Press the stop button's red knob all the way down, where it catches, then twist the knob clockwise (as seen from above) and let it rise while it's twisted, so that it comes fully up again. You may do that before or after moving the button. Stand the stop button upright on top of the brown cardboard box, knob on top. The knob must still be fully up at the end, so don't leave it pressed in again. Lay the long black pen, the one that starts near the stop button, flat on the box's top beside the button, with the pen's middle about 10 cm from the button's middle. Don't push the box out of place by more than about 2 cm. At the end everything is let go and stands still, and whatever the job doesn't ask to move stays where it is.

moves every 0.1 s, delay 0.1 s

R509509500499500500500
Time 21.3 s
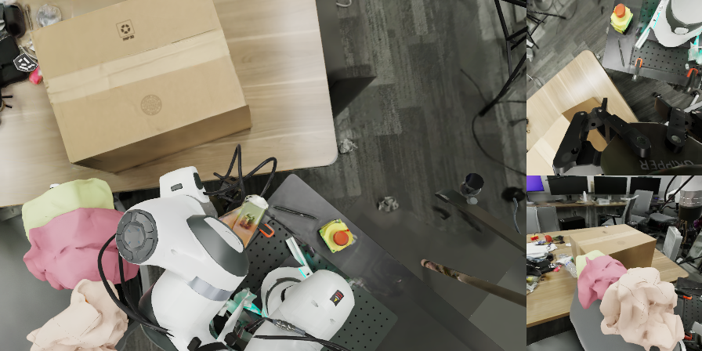C585 R486707250527596511456522413079e554622162

R517518500498499500500
R530533501496499500490
R540545503495497500490
R547558504493496501478
R550567503491495501486
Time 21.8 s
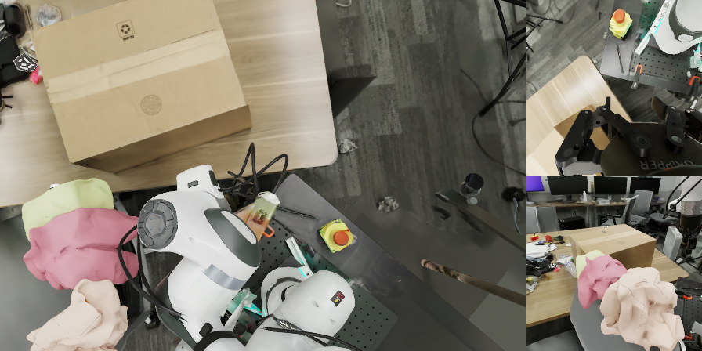C585 R494716250529596506456518412069e554621162

R548574502490495501473
R545578501489495501481
R542581500489495500483
R540582499489495500491
R535575498490496499495
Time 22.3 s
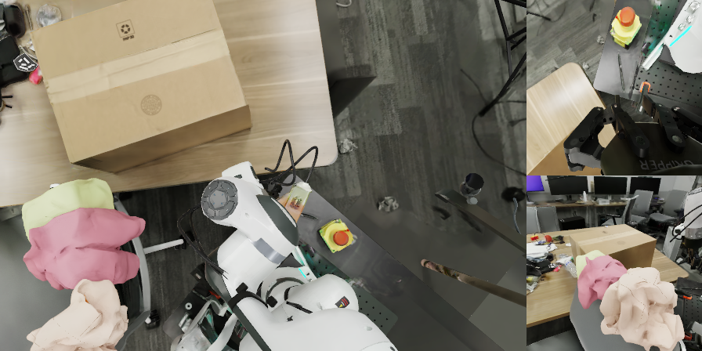C585 R512743250528596496460507408039e549617168

R530570496492497499500e467477590
R523557494495498499500e464483576
R518545495498499498500
R511528498
R506515501
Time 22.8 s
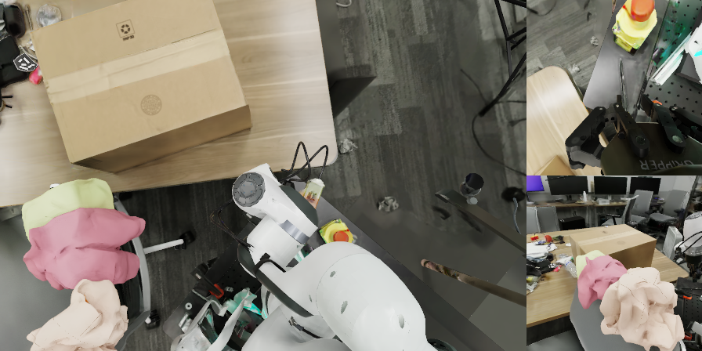C585 R521765248528595488464499407036e541610193

R503507504
R501502506e492499507
R500500507e494499504
R500500508
R500500506e494499503
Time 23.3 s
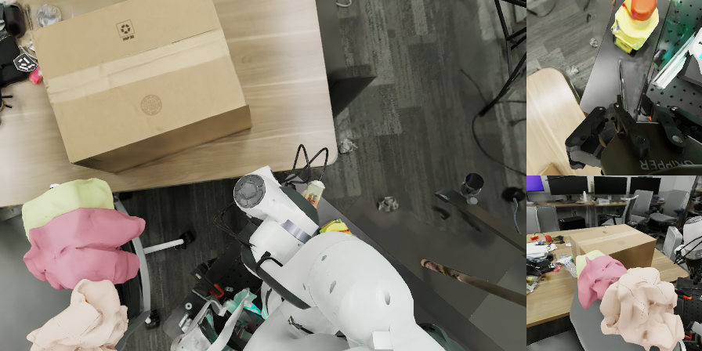C585 R522767247529595488464499407036e538609198

R500500504e493499503
Re493499502
hold
hold
Re495499500
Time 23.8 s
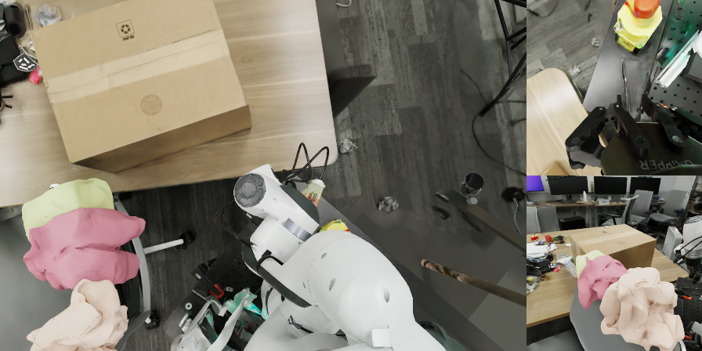C585 R522767249529595489464500407036e537609198

Re495499500
Re495499500
R505507498
R509514498
R513524496499501500500
R515531494
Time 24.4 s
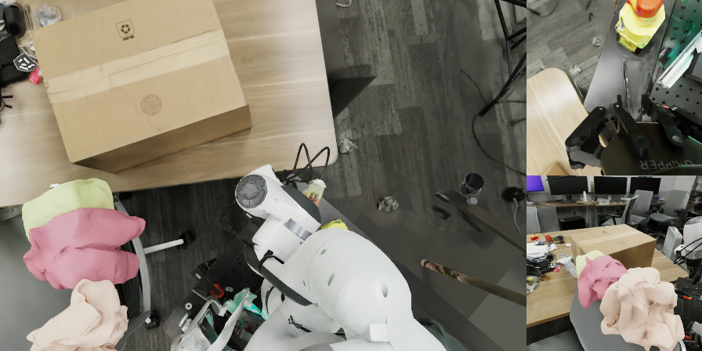C585 R523769249528595490464501407036e535609201

R515532493
R516531495
R514526497499500497500
R513521499
R510515500
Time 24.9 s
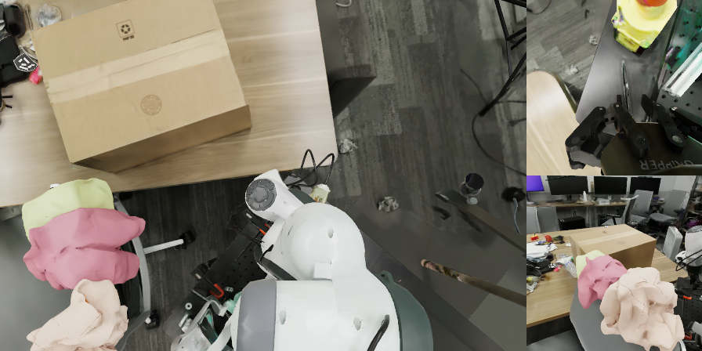C585 R527779247527596489463500407036e521611216

R508511501
R505506501
R503504501
R501502501500500500494
R500501502500500500494
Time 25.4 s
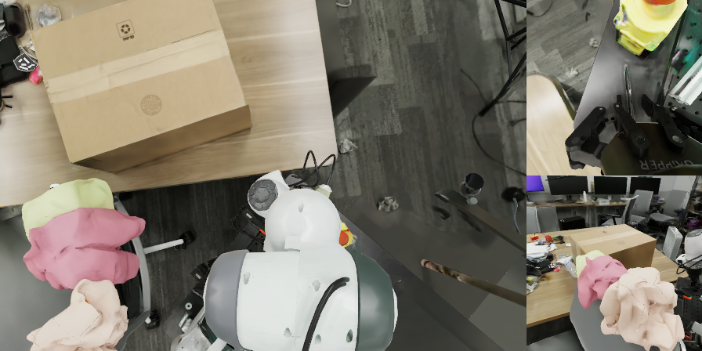C585 R529782247529595488463500407035e513614223

R499501502500501500492
hold
R499501500500501500471e504500501
R499501500500501500474e505500501
R500501499500501500476
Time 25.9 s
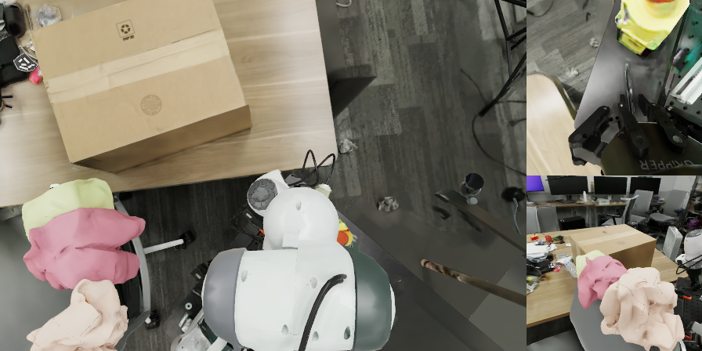C585 R529782247529595488463500407021e513614224

R502500500500500500484
R502499500500500500491
R502499500500500500492
R502499500500500500492
R502499500
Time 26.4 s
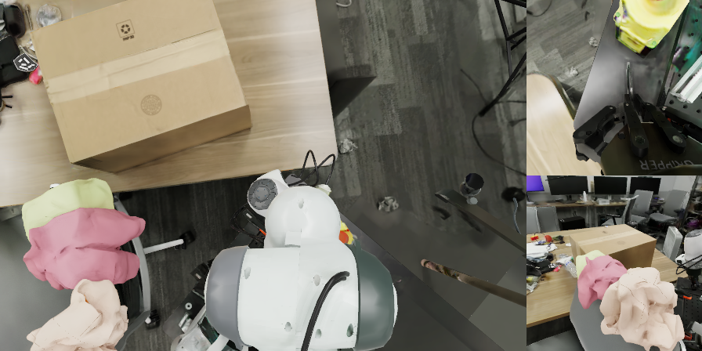C585 R528783247528595488462500407009e513614224

R502499500
R502499500
R502499500
hold
hold
hold
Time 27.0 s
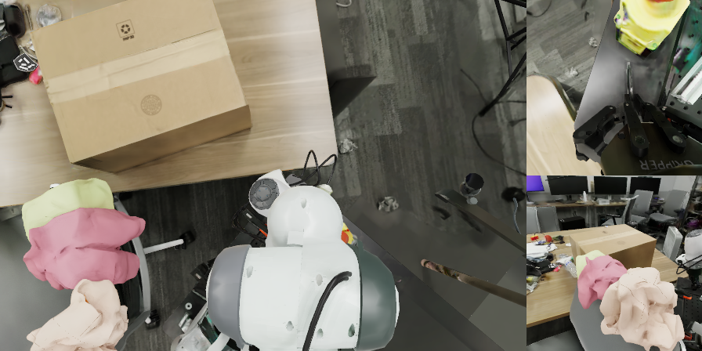C585 R529783247528595488462500407009e514614224

hold
R499489500
R499478500
R497460502500501500492
R492445503501502502492
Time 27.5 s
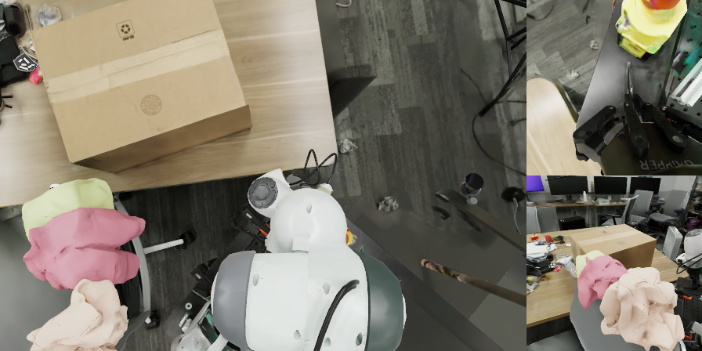C585 R531780248531594488462501408009e518613220

R483428505501506505492
R472419504500509508492e629525370
R455413512502512513492
R446409522504513515492
R445412530503514514492
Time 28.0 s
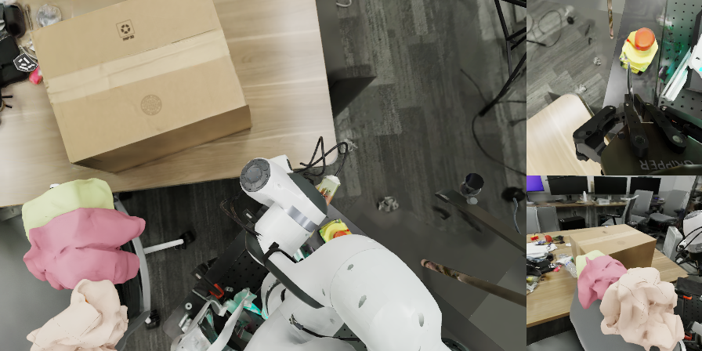C585 R532757253537591484451505413009e546612192

R451419529500515511492
R452431533498517507492
R452439538497519504492
R449447545496519502492
R448453551495520501492
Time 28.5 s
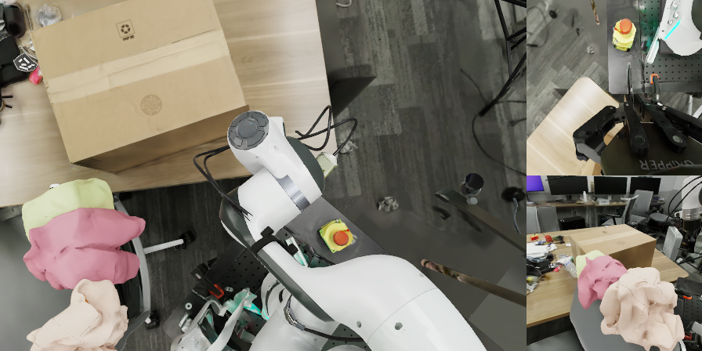C585 R516726267522596483432503427009e557617183

R447461557494520499492
R446467562494520498492
R444475566494519498492
R443481570495519498492
R443489573495518497492
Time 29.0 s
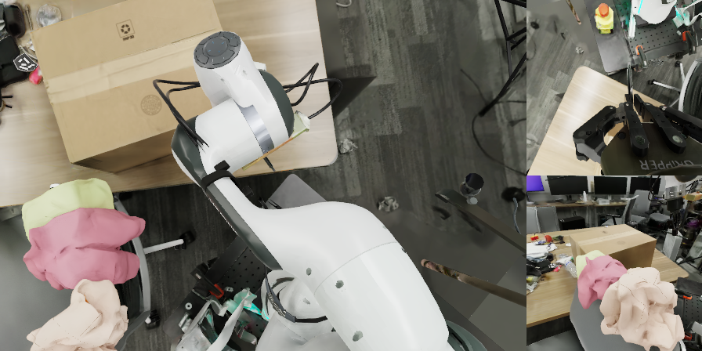C585 R498710287514596477415500447009e539611199

R442494576496517497492
R442503578496514497492
R441509579497511497492
R444522578497505497492
R447533576497500498492
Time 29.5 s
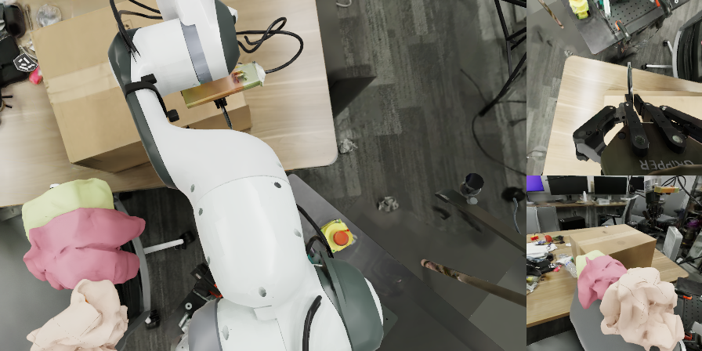C585 R478707311508596473405499467009e507613218

R456543563497497498492
R465549550497496499492
R475545533498496500492e470540538
R482538521498496501492e482528526
R486527513499496503492
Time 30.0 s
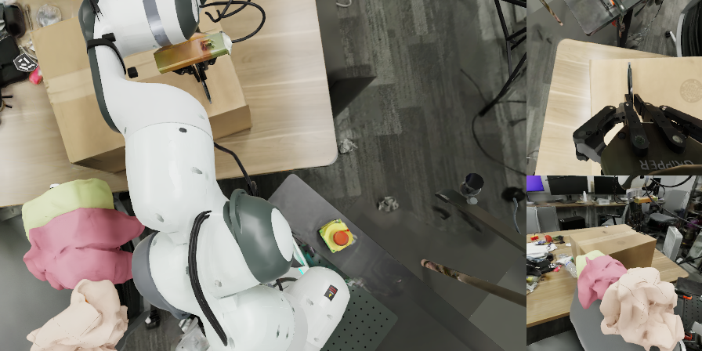C585 R467722328513595471405503469009e486628235

R487520510500497504492
R487515508501497505492
R488513506501497505492
R488510506501497505492
R489508505501497505492
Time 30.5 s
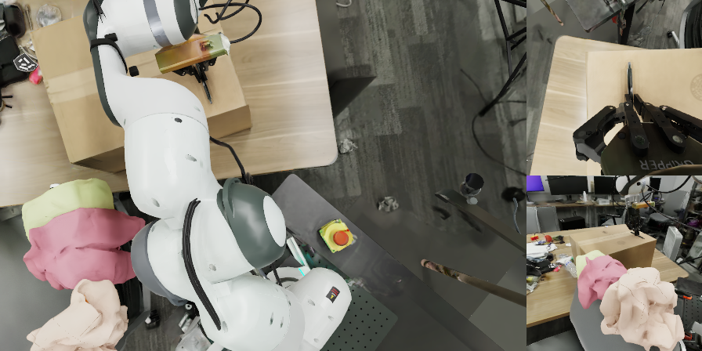C585 R466728330514594470405504469009e484632238

R489507505501497505492
R489507504501497505492
R489507504501497504492
R489507504501497504492
R491506503500497503492
R494504502
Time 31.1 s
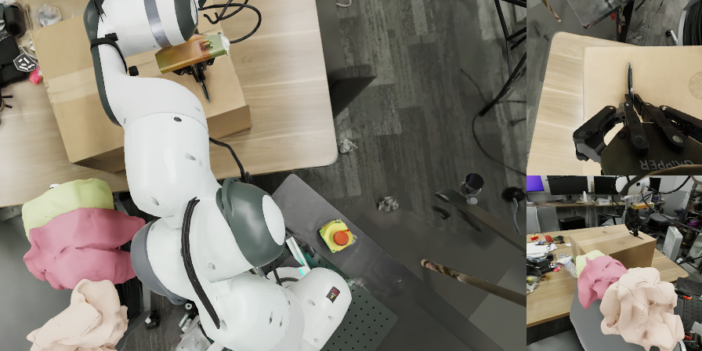C585 R464729331511595470405501468009e484632239

R497502501
R497501501
R498501501
hold
hold
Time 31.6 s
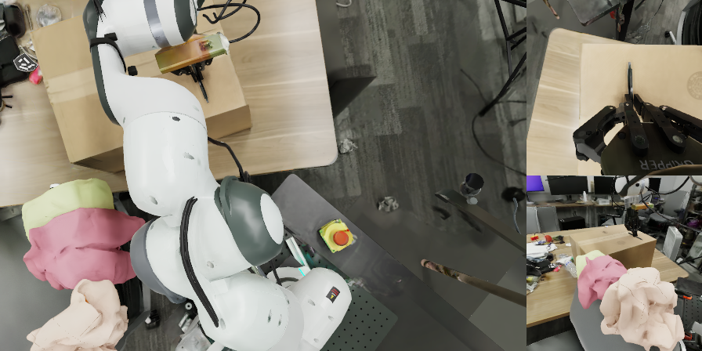C585 R463729331510595471406500466009e484633239

hold
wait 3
R501500500500501500522
R501499500500501500522
R501499500500501500521
R499500499500500500514
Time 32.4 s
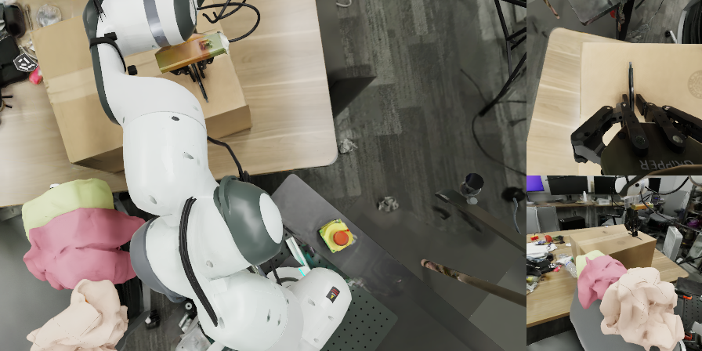C585 R463729332510595471406500466020e483633239

R502489496500500500506
R504477494
R516464482
R527453469
R544452451498500500506
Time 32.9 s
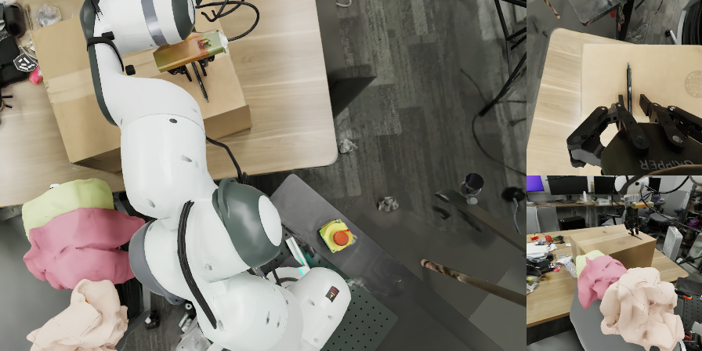C585 R464726331511595472406501466030e484631237

R556457434497500500506
R564470421496501501510
R565482413496501502505
R564494411497501502510
R560502411498500503506
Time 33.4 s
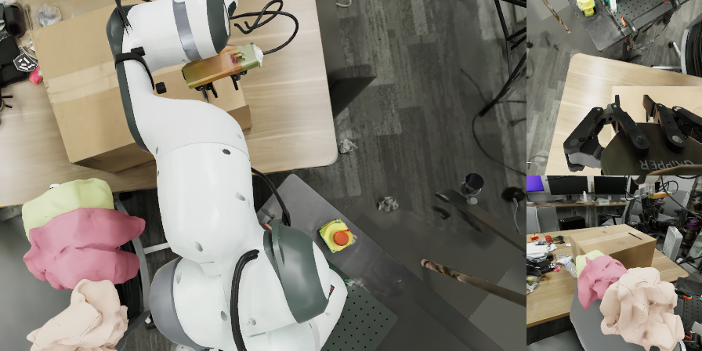C585 R485714315514594468406503467042e499618224

R557509412498500503510
R555513414499500503505
R554517417499500503510
R554519420500500503505
R553523422501500503511
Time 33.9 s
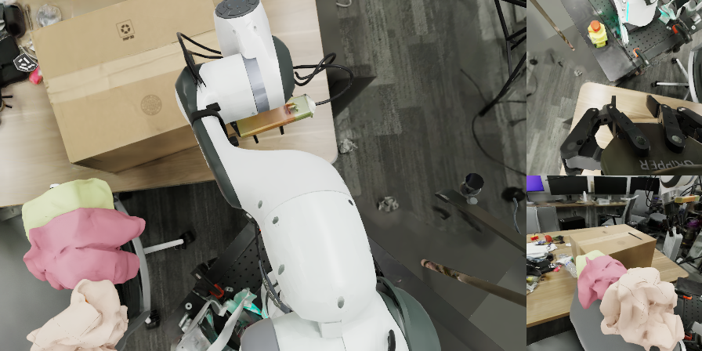C585 R509717289515591461405502468055e526609208

R552526425502500503507e572512428
R550529427503500503509e562516427
R549531429503499502500
R547535431503499501500
R545538434504498501500
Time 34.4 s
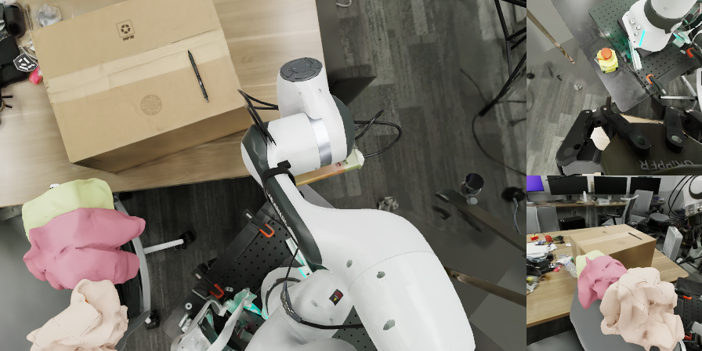C585 R532727264514589456405500470068e545612190

R543542437504497501500
R541545439504497502500
R534544447505497503500
R527542454505496503500
R517535466505496502500
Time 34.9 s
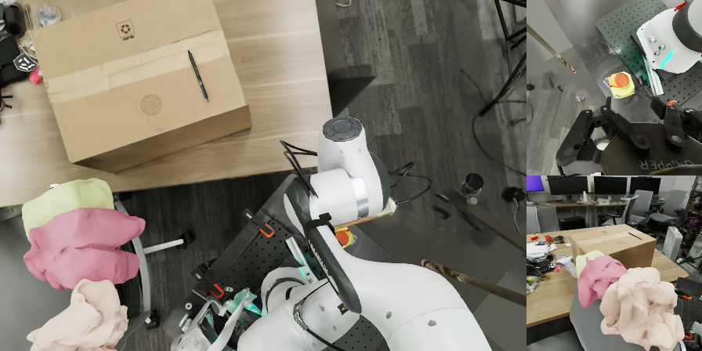C585 R551741242514588454404500472068e552616174

R511529475505496502500
R504519486505496501500
R500511494504496501500
R498506499504495501500
R498504501504495501500
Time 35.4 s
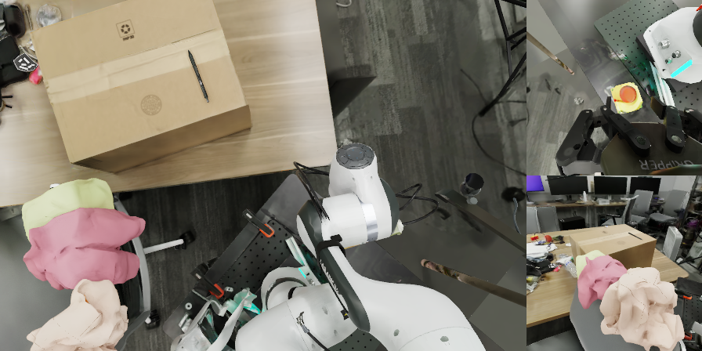C585 R556749234513588455404499472068e552618168

R498503501504496500500
R498503501504496500500
R497503500504497501500
R497502500503498501500
hold
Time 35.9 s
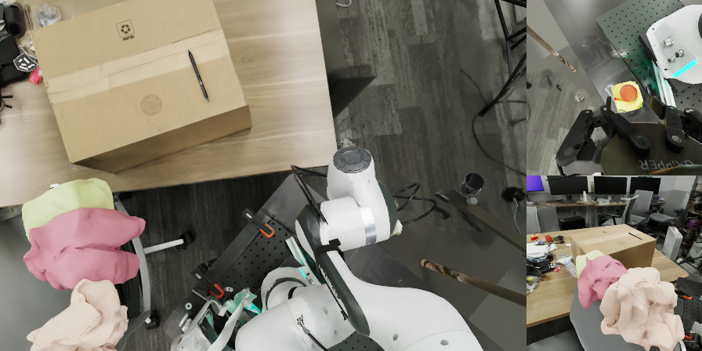C585 R556750234514589457405500469068e552619167

hold
hold
hold
R502499499
R502500499
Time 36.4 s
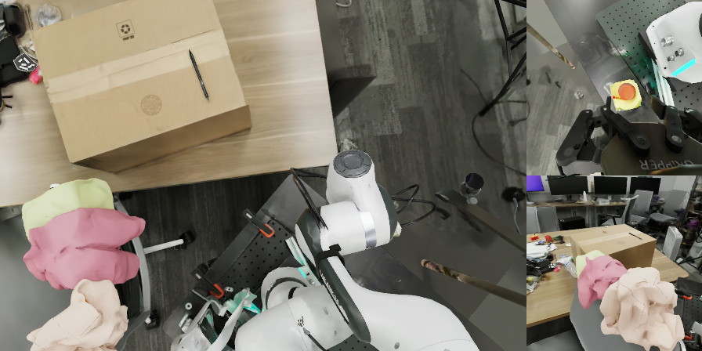C585 R555750234513590459405500468068e553620164

R502500499
R502500499
R502500499
R503508495
R504517491
R504526488499500499494
R503531486499500500494
R502528487499501500494
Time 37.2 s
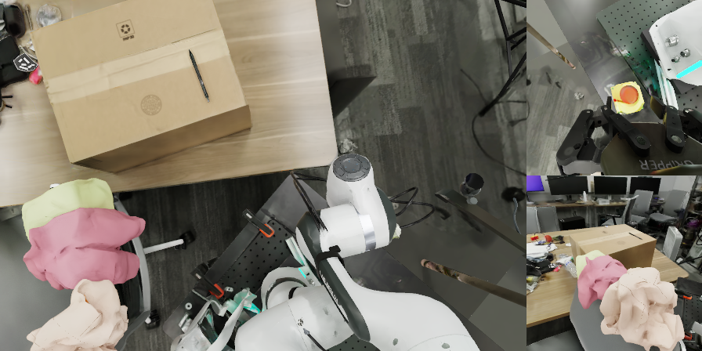C585 R556754232514590459405500467064e552619166

R502523489
R502517492e501495517
R502512495e504498512
R501508498
R499505501
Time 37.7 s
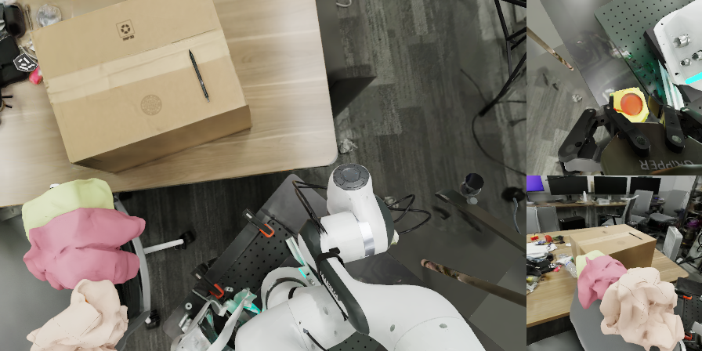C585 R558761228514590458406499467060e551616172

R498504502501501499495
R498503502501501499495
R498503502501502499492
R497503502
R498503502500502499460
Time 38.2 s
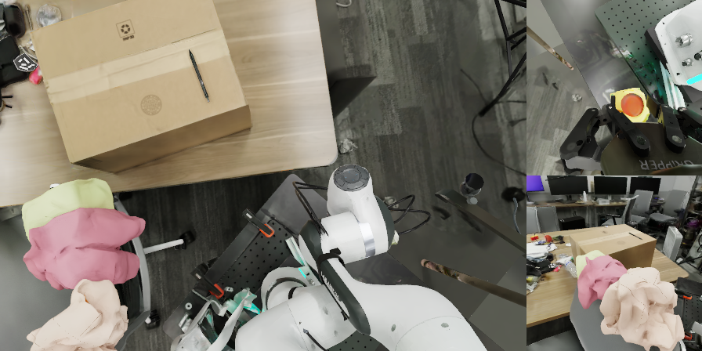C585 R558762228514590458406499467053e552616172

R499502501500501499460e508503501
R500501501500501499460e507503500
R501500501500501499460
R501499500500501499460
R501499500500501500460
